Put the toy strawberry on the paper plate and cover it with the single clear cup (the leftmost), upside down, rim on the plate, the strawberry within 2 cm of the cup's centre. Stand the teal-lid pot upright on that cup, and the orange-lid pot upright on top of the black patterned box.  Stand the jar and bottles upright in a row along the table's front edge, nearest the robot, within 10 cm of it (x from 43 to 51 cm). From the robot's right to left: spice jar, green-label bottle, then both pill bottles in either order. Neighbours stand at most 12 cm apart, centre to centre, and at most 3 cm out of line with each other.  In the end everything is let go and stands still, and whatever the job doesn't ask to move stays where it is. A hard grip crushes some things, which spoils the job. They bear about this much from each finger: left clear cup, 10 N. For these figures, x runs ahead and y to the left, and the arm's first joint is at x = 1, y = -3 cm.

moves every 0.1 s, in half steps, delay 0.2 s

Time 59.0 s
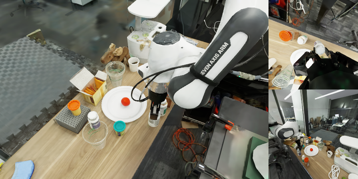C549 R522659354499600501482500402041e589505326

R505514534501450496490
R504534521499464496490
R503550513498478498490
R501558506498488498490
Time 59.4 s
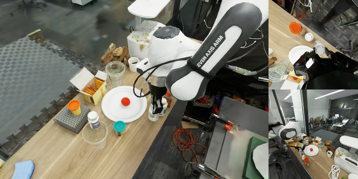C549 R522660361499600501506501400041e589506329

R499560506500492500490
R498544508
R498526512
R496510511
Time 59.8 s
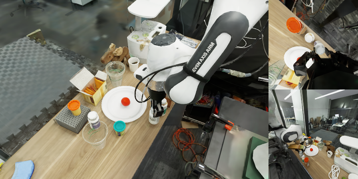C549 R523667360501600499513499401041e585510333

R496502509
R498502510504498501522
R500506508504498501522
R501508506504500501522
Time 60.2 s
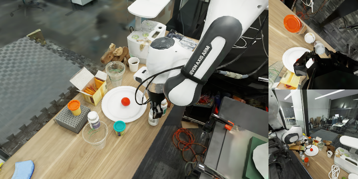C549 R523669361501600499513499401041e583512335

R499506504504500501515
R500506502502500500507
hold
hold
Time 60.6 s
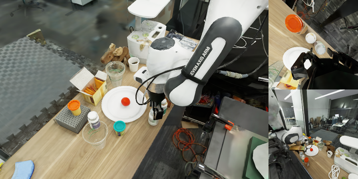C549 R523670362501600500514499401062e583512336

hold
R500482502
R498462500
R479434492502502500521
R461408482500502500521
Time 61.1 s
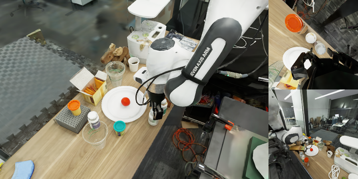C549 R523670362500600500514500401062e583512335

R430420463500502498519
R406440450498502498510
R390472441
R382496437
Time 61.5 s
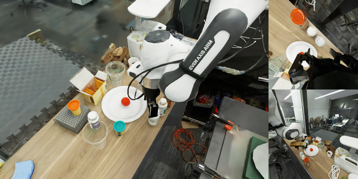C549 R515661361499600502515502401082e584510332

R380516441495502497500
R380530447495502495500
R406540462497502495500
R428548473497502495500
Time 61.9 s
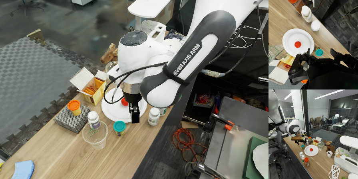C549 R498659352498600502514502401083e579512329

R460538488
R482524500
R495508505
R499498506
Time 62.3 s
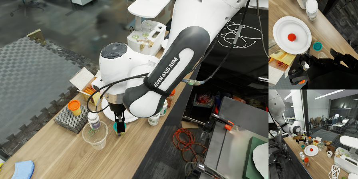C549 R487665347498600501514501401083e570518331

R502494502
R504494501
R504496499
R504496499
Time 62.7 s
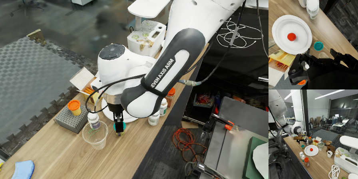C549 R486666348499600500513501401083e569520331

R503496496
R501496496
R501496496
hold
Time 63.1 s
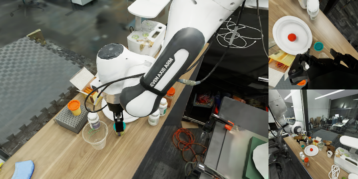C549 R486665348500600501513500401083e569520331

hold
hold
hold
hold
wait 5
